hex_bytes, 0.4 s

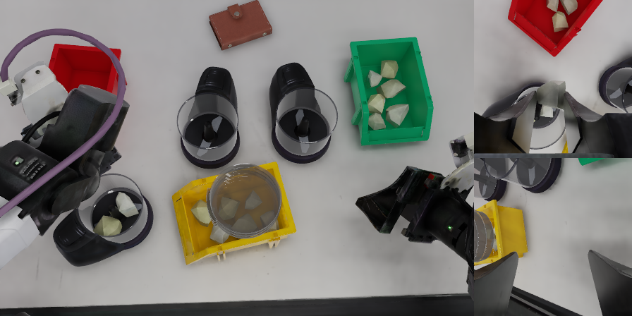R 223 763 220, -44 56 70, 82 56 7, 85. L -219 696 280, -30 72 62, 84 -11 54, 32. Camera 868, 0 93 36, 100 0 0

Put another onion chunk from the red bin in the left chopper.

8008008008008008000005FD75D7A58C49DD624ABB
